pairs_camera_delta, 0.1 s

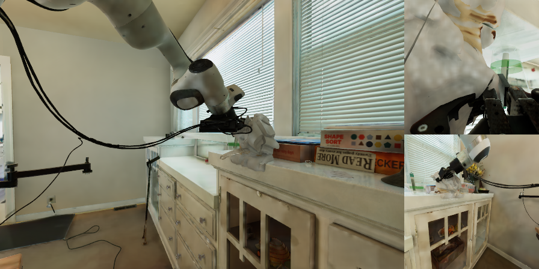R 135 -4 809, 41 56 72, -87 0 50, 11. Camera 114, -1 -100 -3

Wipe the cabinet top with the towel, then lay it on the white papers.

position x=+0 y=+1 z=+8 rotation rx=-0.1 ry=+1.4 rz=+0.1 grip=-11
